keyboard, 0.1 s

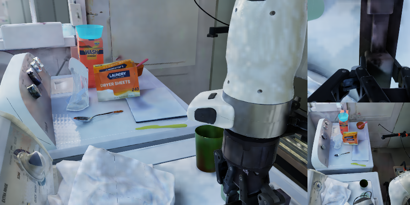R 139 348 349, 1 100 1, 35 1 -94, 36. Camera 445, 0 39 92, 100 0 0

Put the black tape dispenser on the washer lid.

> f11 x36
